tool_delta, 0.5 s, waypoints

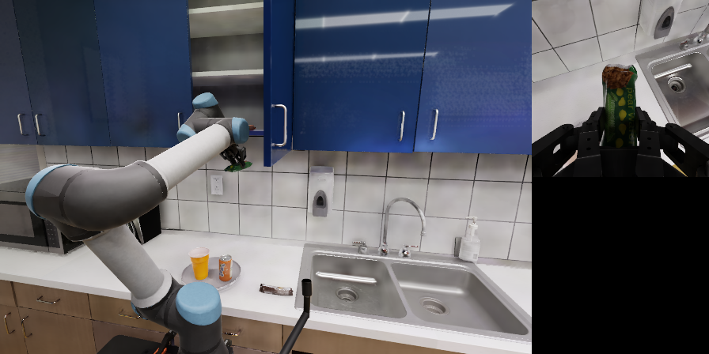R -112 160 1047, 32 80 51, 85 0 -53, 33. Camera 681, 0 20 98, 100 0 0

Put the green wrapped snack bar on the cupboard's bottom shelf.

R566461370519496474467
